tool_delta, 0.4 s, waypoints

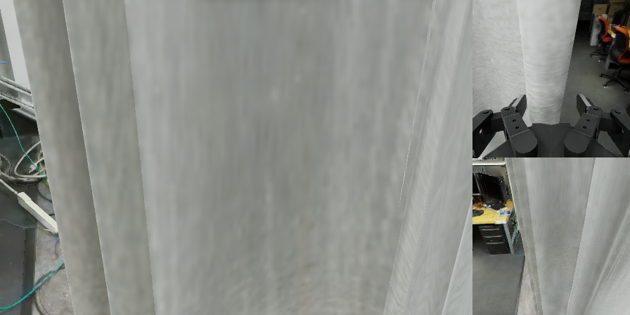R -33 634 940, -86 34 -37, -40 -1 92, 70. Camera 1040, 0 59 81, 100 0 0

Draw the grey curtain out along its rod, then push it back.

R489601477500500501500
